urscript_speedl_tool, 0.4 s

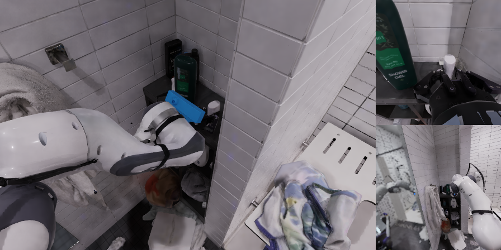R 92 625 588, 68 25 69, 71 0 -70, 31. Camera 824, 0 76 64, 100 0 0

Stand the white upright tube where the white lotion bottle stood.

speedl(in_tool([0.000, -0.002, 0.000, 0.00, 0.00, 0.00]), a=5)
rq_move(255)
